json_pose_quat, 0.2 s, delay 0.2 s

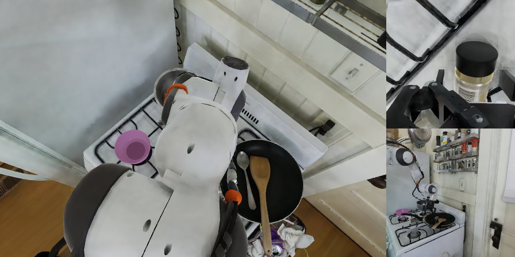R 507 202 46, -32 -8 -94, 62 -77 -15, 71. Camera 265 33 902, 26 26 -93, 70 -72 -1
{"arm": {"position": [0.507, 0.202, 0.046], "rotation": [0.018, -0.925, -0.341, 0.169], "gripper": 0.071}}

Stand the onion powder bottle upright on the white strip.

{"arm": {"position": [0.506, 0.203, 0.042], "rotation": [0.017, -0.925, -0.339, 0.169], "gripper": 0.070}}
